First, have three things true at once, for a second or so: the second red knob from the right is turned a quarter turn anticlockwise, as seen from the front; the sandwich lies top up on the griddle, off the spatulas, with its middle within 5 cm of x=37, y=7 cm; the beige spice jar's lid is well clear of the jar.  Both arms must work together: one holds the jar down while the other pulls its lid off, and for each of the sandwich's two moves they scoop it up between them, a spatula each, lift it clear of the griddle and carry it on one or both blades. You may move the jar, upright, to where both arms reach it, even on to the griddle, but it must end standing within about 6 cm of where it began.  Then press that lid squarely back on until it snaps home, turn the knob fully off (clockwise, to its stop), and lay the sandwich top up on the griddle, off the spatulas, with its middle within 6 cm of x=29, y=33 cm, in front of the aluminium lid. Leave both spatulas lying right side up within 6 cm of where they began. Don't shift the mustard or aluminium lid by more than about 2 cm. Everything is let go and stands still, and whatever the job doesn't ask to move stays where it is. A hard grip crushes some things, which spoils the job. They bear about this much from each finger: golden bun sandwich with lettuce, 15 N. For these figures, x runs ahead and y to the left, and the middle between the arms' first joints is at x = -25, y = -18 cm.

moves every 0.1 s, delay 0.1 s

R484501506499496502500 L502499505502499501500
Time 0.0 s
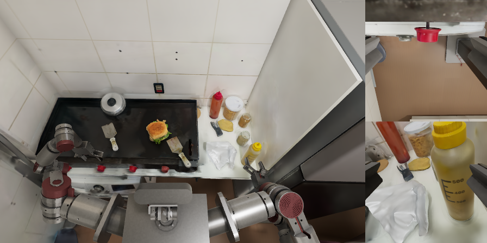C557 R609778372501536593594530487082e619726230 L375779370502600500600498498082e334732344

R468502512499492505500 L501498508504497502500
R453500520499487507500 L503496514508496503500e493486501
R441501524499484508500 L504495518510495503500e493481503
R437499526499484508500 L503493523511494504500
R436498526499484508500e490555541 L505492525512493505500
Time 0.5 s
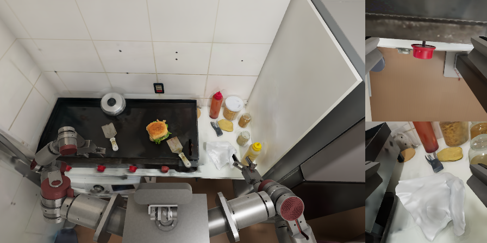C557 R586780380478539590592539505082e619740238 L377777377499599513600500507082e334728346

R437495525499485506500 L508493525513493504500e507490511
R436494522498485504500 L508494524513493504500e506490510
R436491519498487500500 L505496524513493505500
R436488516498488497500 L506498524513494505500
R435485513497489495500 L507500522512493504492
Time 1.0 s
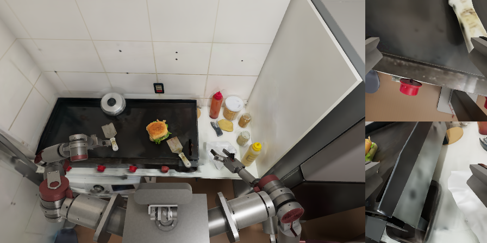C557 R553780390453542577585545527082e609764263 L382774392489593536597503522082e339726351

R434483510497490492500 L507501521512493504492
R434481509498490491500 L507503521512494505488
R433480508498490491500 L508505520512493505493
R440482505499492491500 L507506519513493504489
R447483502500493491500e464489553 L507506518513493504492e519507506
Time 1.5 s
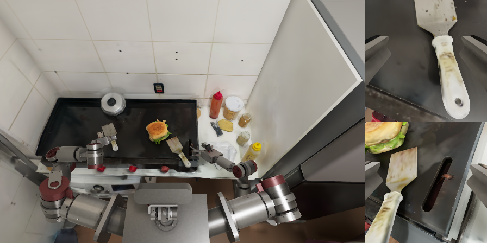C557 R520774393448556565586532541082e583773295 L387775404477580555593502536068e349729356

R457493490504495486485e479492536 L506506516511493504490e519506506
R467500482510497481485 L505505515509495504494
R484506477511499484477 L504504510507496503494
R499508476510501489485e510506492 L502503507505497503500
R503508485505501494492e511505499 L500502503502499502500
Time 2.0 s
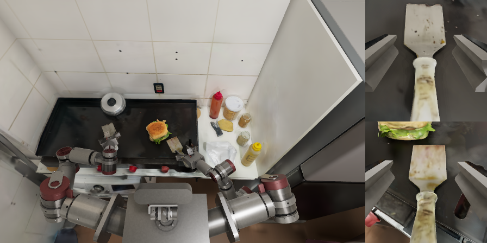C557 R502775385460561568588504548059e571771306 L390777413467568566589498546055e358733358

R503502498502500498500
L497501498
L497501498
L497501499
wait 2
R499510502 L499508499502499501500
R498520505 L499517499504499502500
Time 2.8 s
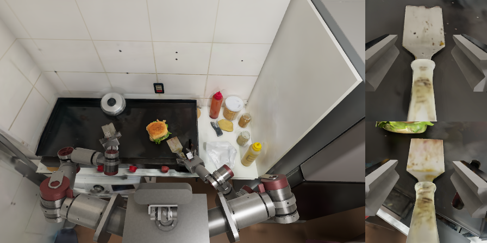C557 R503776383462560571588500547055e575772305 L390778413466566567588499547055e359734358

R499529506500501499500 L498523498504500503500
R499532507 L498526498504500503500
R499526505e515503504 L499521498503500502500
R500519503e511502506 L499515498
R501514502 L499512499
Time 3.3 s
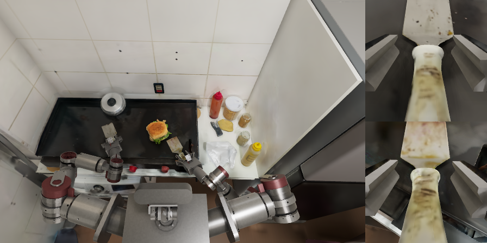C557 R502790385463560571589500546055e583775304 L389788412462560571588499548055e359739355

R501513500 L500511500e499509493
R500508500499501500460 L500506500500500500460e500508494
R501503500499501500460 L500503499499500500460
R500499500500500500460 L500501500500500501460
R500500500500500500470 L500500500500500500469
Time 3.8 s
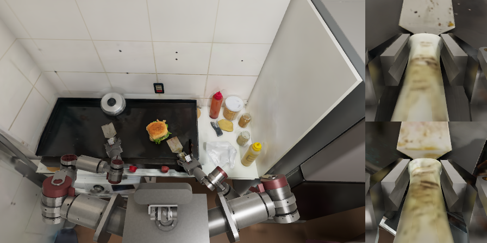C557 R502794386464560571589499546031e585775304 L389792412462559571588499548031e359742353

R500500500500500500470 L500500500500500500469
R500500500500500500470 L499500500500500500469
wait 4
R504494500 L504488500497503499490
R508488500 L508476499494507498490
R512486506502499497490 L520461495487513495490
R516486511503498495490 L531452491480518493490
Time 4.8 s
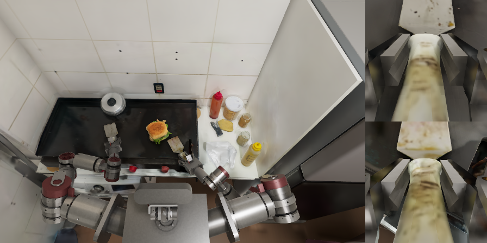C557 R505791386464561571589498546031e585775305 L393786411470567568592502539031e357738354

R522485519505496492490 L528452489483522492490
R526485525506495488490 L519456487486525493490e478475502
R521487530506496488490 L505465483490526495490e466484489
R513489532506496490490 L498471481493526494490
R501494533506497491490 L493483481497527495490
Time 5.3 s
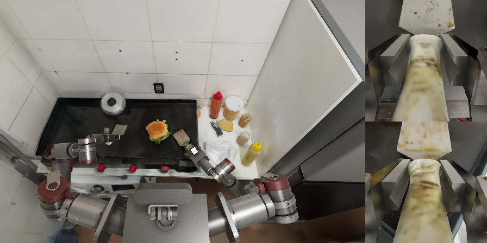C557 R515784397469560574582478552031e587773316 L402765402505585552600499491031e346725355

R493497532505499492490 L493492482500527495490
R483499532504499494490 L495507486501523496490
R476501534504499495490 L500516490503519495490e470519450
R476501532504499495490e477489513 L504527492506518495490e476524444
R477500530504500495490e478489512 L508536494507517494490
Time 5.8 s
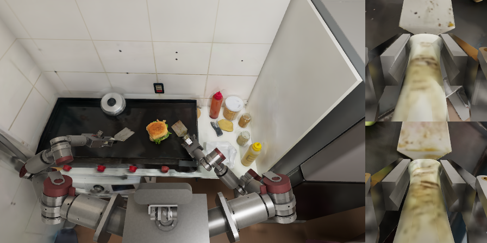C557 R509785415476558578577463552031e582768327 L403764396536581546583494445031e325728333

R481502520503500497490 L510543494507516494490
R486501513502499498490 L512546494508516494490
R491505507 L512544493507515494490
R492505503 L512541494506514494490
R493507501 L511528498503508495490
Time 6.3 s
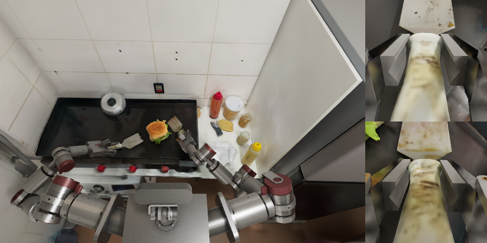C557 R502787423478557579575458551031e575765331 L409784395558568544559502419031e321740308

R493507500 L509518502500502497490
R496504500 L506508502
Re502499504 L503501500
Re503499505
hold
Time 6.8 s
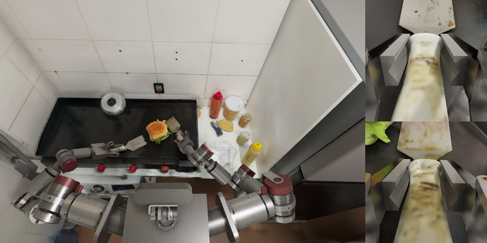C557 R499789423478556580575458551031e574764331 L412790396563565542555501417031e323743305

hold
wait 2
R494500496 L507500506
R488500491 L515500511
R483499489 L520499514
R482499489 L521498514
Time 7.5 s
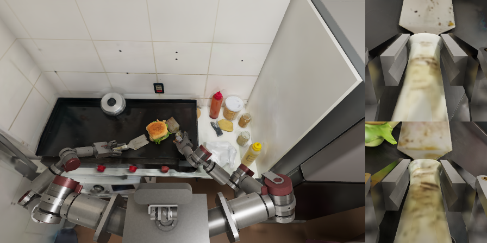C557 R497789422478556580575458550031e573764331 L416790398563565542555500417031e325746309

R489499493 L522498515
R496499497e501497507 L522498515
Re504497510 L523498516
L523498516
L523498516
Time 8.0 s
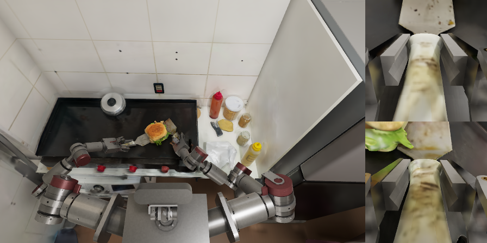C557 R493789419478557579575458551031e570762332 L427791405563566542555500417031e334751320

L523498515
L523497515
Re503497508 L524498515
R500495500e502495511 L516494510501500498490
R501488501 L509490505502500496490
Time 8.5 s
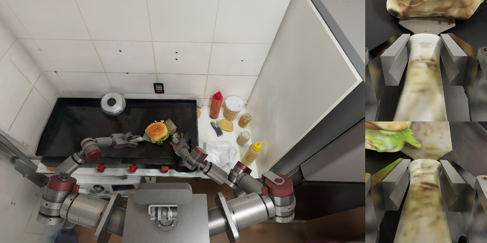C557 R493789419478557579575458551031e570762334 L438792413563566542555500417031e342753329

R500484501 L503489502503500495490
R500483500 L500489500503500495490
R499483500 L498491499503500495490
R499484500 L498491499503500495490
R499490500 L499495500501499497490
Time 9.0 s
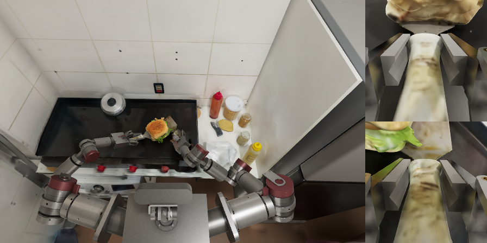C557 R494781419478557580575457551031e569759337 L439786414569557545555500416031e342754326

R499497500
hold
hold
hold
hold
hold
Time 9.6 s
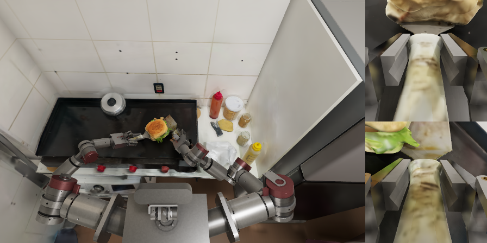C557 R493780419478557580575457551031e569758338 L439785413569556545555499417031e341755324

hold
R491500511501497500490 L492499505500497500490
R481500521501494500490 L483499511501494500490
R472499531500492500490 L475500515501492501490
R467498538500490500490 L471500518500490500490
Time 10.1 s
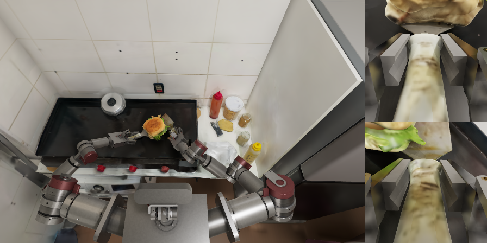C557 R487780425473556578571457556031e568755340 L435785417566555550560500420031e340755323

R465496540500490501490 L470500519500489500490
R465495540500490501490e484475514 L469501519500489501490
R467495539501490501490e481472512 L470501518500490501490
R467497537500490501490 L472500517500491500490
R493504535499495501490 L484502510500495500490
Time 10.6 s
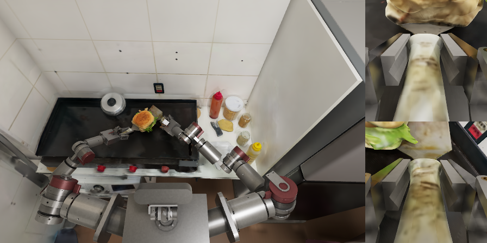C557 R470780447459556572559456568031e562744349 L418785427555556562575500434031e339755320

R514508530 L495504503
R529512520498500502490 L500503501498499502490
R534512509497500503490 L501502502495500504490
R539512491494501505490 L503496504492501507490
R543511476491501506490 L503492505490500509490
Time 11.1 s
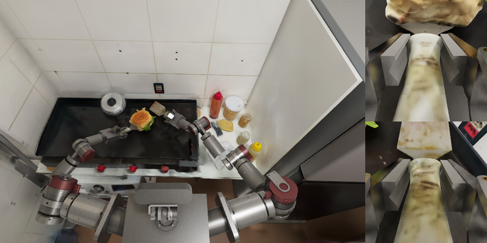C557 R479783456453556568558461572031e566743351 L416787428550563560577499436031e340754324

R545512472491501506490 L504488507490500510490
R545512472491501506490e533531478 L504488507490500510490
R528511468492502506490e519527475 L497489499493501507490
R510511463493503506490 L491491490496501504490
R495509459495502504490 L483497481
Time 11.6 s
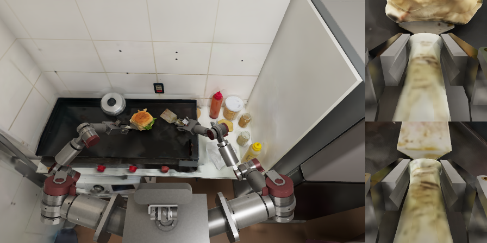C557 R497786441448560561563479574031e581759342 L416783428540579548577500436031e345745343

R487507458495503504490 L479499477
R483507456496503504490 L477502474
R482506456496502504490 L477502473
R482506456495502505490 L476503473
R482506456495503505490 L476503474
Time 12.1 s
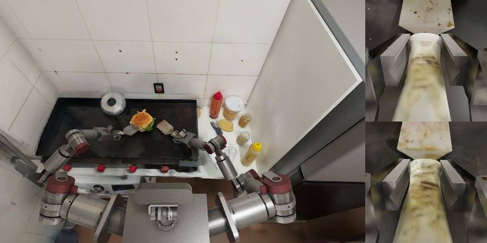C557 R490789419446560559569491572031e579766328 L406782416539579547577500436031e335744333

R483506460496502504490 L477506475501499499490
R484506464497501503490 L477508476503500498490
R486506477 L477518478507500494490
R487506487e500501500 L478526481511499490490
R490504493e503500506 L480531479509499490490
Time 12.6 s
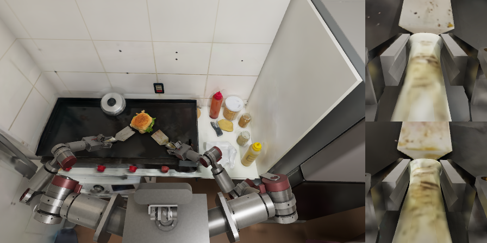C557 R481792402444560557571500570031e575770316 L395784406545570555576502435031e325745309

R493504496 L483529480507498491490
R496502498 L491517487503498494490
R499501499 L497508493498499498490
R500500499 L499503498
hold
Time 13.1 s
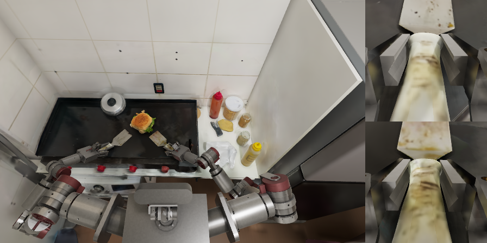C557 R479793401444560557571499570031e575770317 L389791401551559562577500437031e326748285

hold
hold
R500500500500500500522 L500500500500500500521
R500499500500500500522 L500499500500500500521
R500495500500500500520 L500499500500500500518
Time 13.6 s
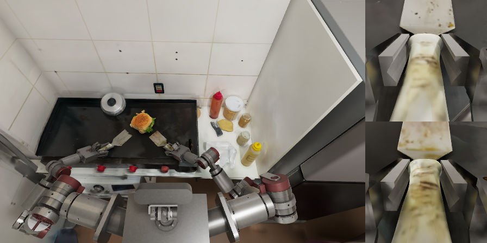C557 R479793401444560557571499570039e575770318 L389791401551559562577500436040e326748285

R500491500500500500506 L500498500
R502477501500501500500e498494517 L500488500
R505464502500502500500e495490524 L501478500
R523469511499507500500 L505472502503500499500
R540480517496513500500 L510471504506500499500
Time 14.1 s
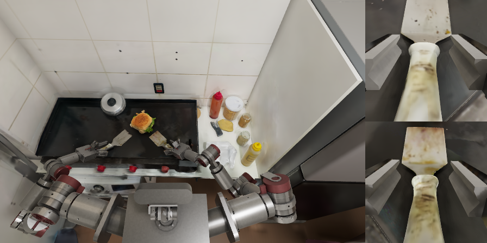C557 R481783401446561558574500568052e574767323 L390786400551559562577500436050e326747285

R553490520495517500500 L525478509512500498500
R559493522495520500500 L539484514518500496500
R562498522495521499506e506497511 L545488510520500494500
R561499522495522499506e506496513 L546490506520500495500
R561502523496523499509 L541496494517500497506
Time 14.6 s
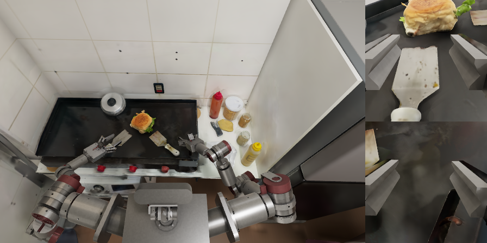C557 R510779411468567567592506538055e574766327 L406775406554536576577516438050e339757278

R559505522496523499506 L536499484515500499506
R560507521496524498509 L529504472512499501508
R561508521496525498507 L525507464510499502505
R560509521495525498511 L522510457508499504507
R560508521495525498508 L520510453507499506505
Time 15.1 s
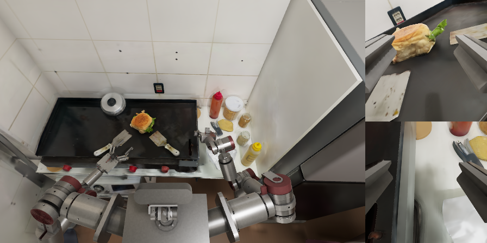C557 R543783423502573568600505492067e575763332 L423775394553516583575535444060e356758259

R560507519496524498510 L516513453507498506507
R561508518496524498506 L513516455507497506505
R562509514496525499507 L508521457506494507506
R562508510497524500505 L503524460506492507500
R563508506497523501500 L497530464506489507500
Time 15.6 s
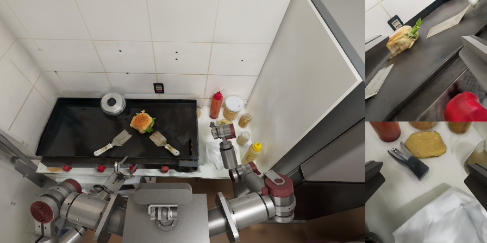C557 R576788431532578553585501447079e576757342 L430783370546511588572554456069e366745240

R564509502497523502500 L491535468506486508500
R564509499497523502500 L487536472505485508500
R564510497497523502500 L485535475505484507500
R551507497498518502500 L490528482504488505500e516517512
R538504498498513502500 L494520488503492503500e504517514
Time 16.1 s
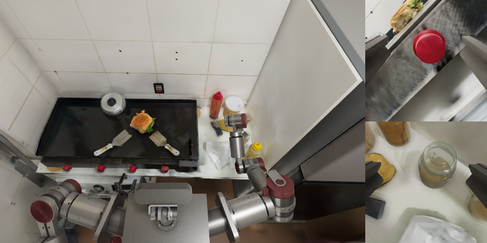C557 R608794431548582531556500417081e584752350 L425802354522506597569569480070e383743236

R520502499499507501500 L496509495502496501500
R506499500
hold
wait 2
R502513502 L502500510
R505525504 L504501519
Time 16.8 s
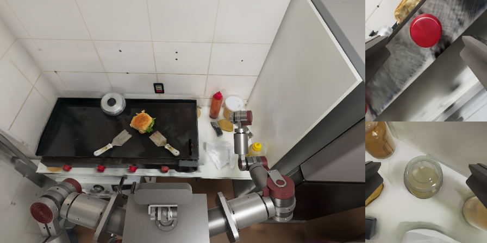C557 R616795431549583526547500412081e587750352 L423806352517504599569571485070e384748240

R507533504 L504500524
R508537505 L504500526e491515515
R507529503 L504500521e487514515
R505520502 L503500515
R504516502 L502501512
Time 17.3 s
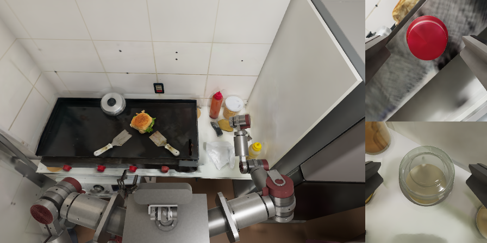C557 R619810433549583526548500412081e589753349 L425806363516504599569571486070e382753245

R504514502 L501500512
R503508500500500500460 L500500507500500500460e492506508
R501502499500500500460 L500500502500500500460e491504506
R501501500500500500460 L500500500500500500460
R500500500500500500460 L500500500500500500460
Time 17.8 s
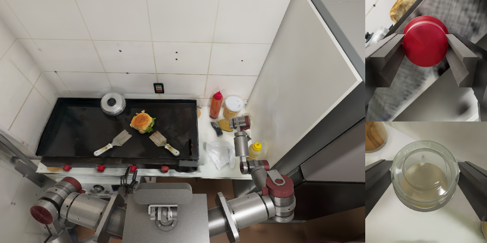C557 R620815434549583526548500412063e590753349 L426807367516505599569571485040e381756248

R500500500500500500460 L500500500500500500460
R500500500500500500460 L500500500500500500460
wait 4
R500497500 L500500500499500492490
R500494500 L500500500498499483490
R500493500 L500500500496499473490
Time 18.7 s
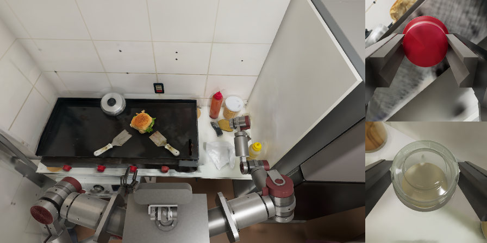C557 R620815433549583526548499412063e590753349 L426806367516504599575564485041e379756249

R500493500 L500500500494499464490e480507512
R501491501 L500500500494498461490e478508515
R501489501 L500500501494498458490
R500485501 L500500501494499458490
R500483501 L500500500493499459490
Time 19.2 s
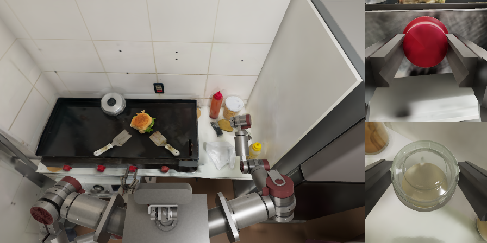C557 R620811433549583526548499412063e590753350 L426806367515504599599494485041e372759254

R501482501 L500500500494498461490
R501482500 L500500500495498463490
R500484501 L500499501496499472490
R500487501 L500499501497500482490
R501493501 L500500500498500491490
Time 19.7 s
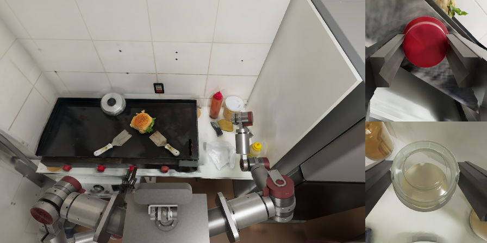C557 R620802433549583526548499412063e589750352 L426806367515504599574433491040e368761258

R501498501
hold
hold
R500485500 L500499500501500500522
R500471500 L500500499500500500522
R486461500501495500490 L499500496500500500519
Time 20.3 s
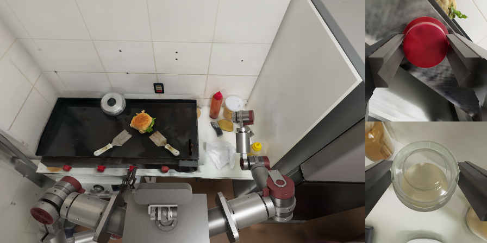C557 R620797433549583526548499412063e589749353 L426806367515504599571430492049e368760258

R472456498501490500490 L498500492
R459462497501487500490 L498496479500501499500
R450469497500484500490 L498493467501502498500
R445472496500482501490 L507477468502509494500
R443472495501481501490 L517461474504516490500
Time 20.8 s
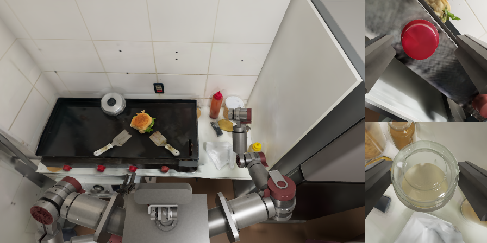C557 R603778431542583536567498425063e583745355 L426802358519502598567427488060e364758256

R442472495501481500490e472493496 L523457484506520493500
R441472495501481500490e469489496 L529457494508522496500
R439473495500480501490 L532466509509521502506
R440474495500479501490 L532475521510520507506
R440478494501478501490 L535479533512519511510
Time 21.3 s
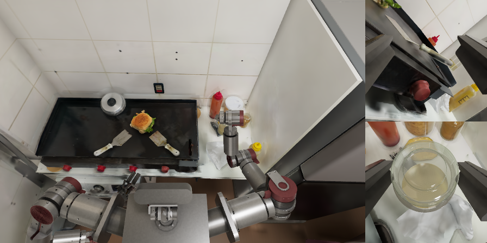C557 R572764429526583549589498455063e570741354 L441782355553489584552426458064e346753264

R440482493501477501490e475491492 L538483540514519515507
R439488493500476500490e477493491 L539484544514518516509
R436492492500475501490 L539486545514518517506
R436496491500473501490 L539489546512515518507
R437499491500472501490 L538492548512512519505
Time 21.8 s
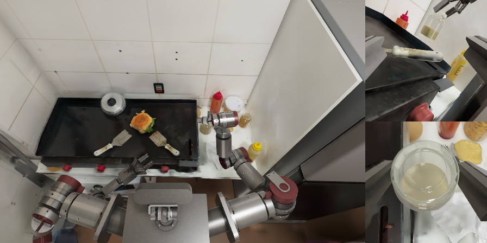C557 R540757425501583555600499499063e560737351 L462775376581493558549454426076e341759290

R438501491500473501490 L540497548510509519505
R440502491500474500490 L540501549509507520500
R453510493500481500490 L541504548507504520500
R465517496500489501490e501507497 L541506549507501520500
R475524498500495500490e504511496 L538506540506500516500
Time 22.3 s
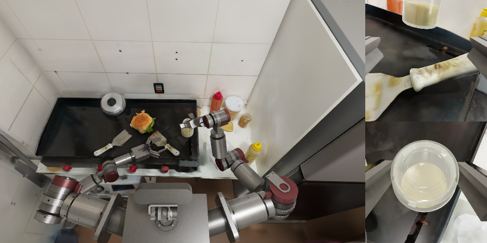C557 R510759422477583551591499542063e556736349 L482779401586518547550486415081e359768312

R482529499 L534504533505501513500
R491523500 L527505525503501508500e528494529
R496516499 L522504518502500503500
R498511499 L519507512
R499510499e508507501 L518508510
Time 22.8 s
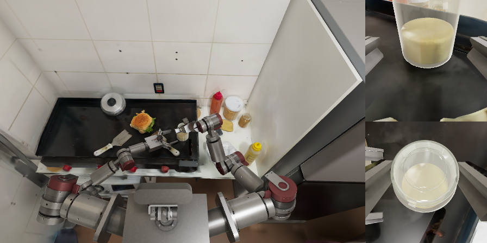C557 R504771422476583550590499544063e557741346 L496784415582531548551500414081e378768326

R500506500e507504503 L511504506
R502502501 L503500502
L500500500
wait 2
L505502503
L509503505
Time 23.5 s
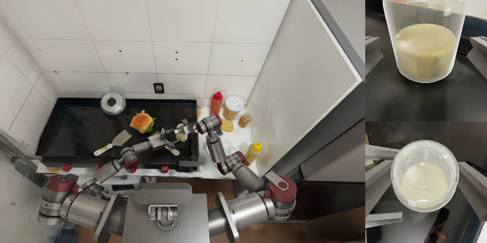C557 R503771421475583550590500545063e558742346 L499786417582531549551500414081e383767328

L511503506
L512503507
L513503507
Re505500504 L513503507
Re506500505 L513503506
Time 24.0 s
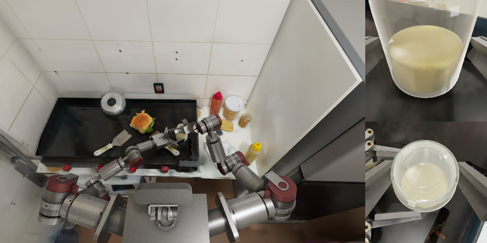C557 R503771421475583551590500544063e558742346 L505788421582531549551500414081e387766331

L512503506
L507501504500500500460
L503500501500500500460e499497505
L501500500500500500460e497498504
L499500500501501500460
